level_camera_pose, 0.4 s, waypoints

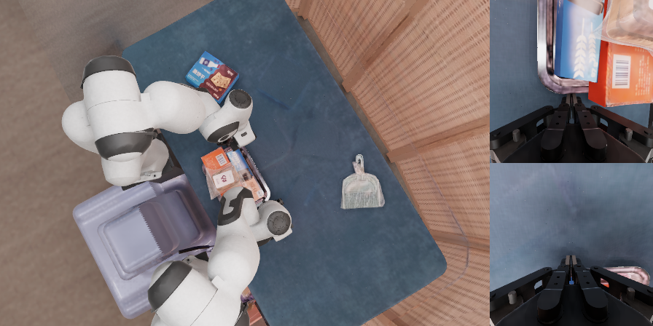R 73 1349 -29, -6 99 11, -87 0 -50, 1. L -64 1350 214, -15 96 -24, -83 -26 -50, 2. Camera 1383, 0 99 10, 100 0 0
R518837243494599511413500450001 L484838304485596476417474450002

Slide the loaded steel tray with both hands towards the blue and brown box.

R514837249493599512413500451000 L482836306484596475416474452000
